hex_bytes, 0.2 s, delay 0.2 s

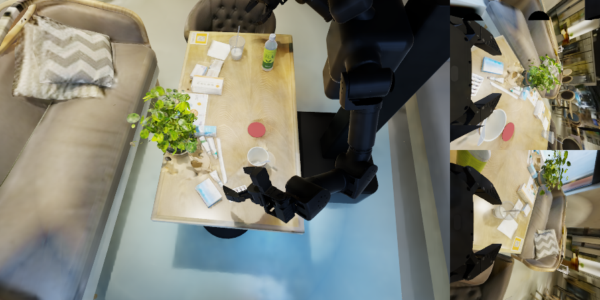R 115 941 1276, -77 59 -25, -32 -1 95, 108. L 19 928 365, -65 56 52, 70 15 70, 105. Camera 1114, -1 89 46, 100 1 0

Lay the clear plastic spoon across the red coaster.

8008008008008008000007E99317387588328E7733
